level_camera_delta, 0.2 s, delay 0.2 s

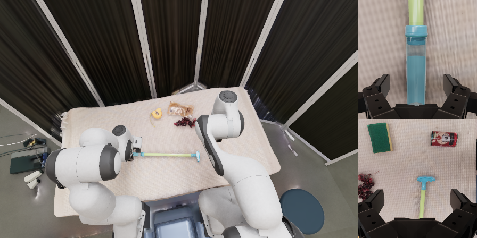R 181 934 441, 0 100 2, 6 2 -100, 85. L -304 1217 429, 0 100 -1, -3 -1 -100, 69. Camera 1256, -1 87 49, 100 1 0

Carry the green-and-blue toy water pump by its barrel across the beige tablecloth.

L499512501500500500491
